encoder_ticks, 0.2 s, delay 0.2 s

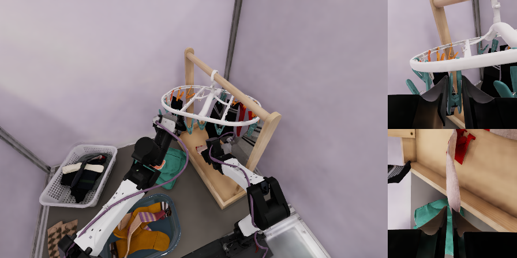R joints 2 84 54 -11 12 76, 419 -299 131, 72 -19 -66, -69 -24 -68, 4. L joints -52 115 117 17 -9 16, 410 -155 468, 70 -64 32, -61 -77 -20, 17. Camera -59 -41 916, 63 -26 -73, -38 -92 0
2067,3009,2666,1921,2189,2914,4,1451,3356,3385,2241,1945,2226,17

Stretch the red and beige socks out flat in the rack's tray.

2085,3011,2695,1916,2190,2930,0,1451,3356,3385,2241,1945,2226,12
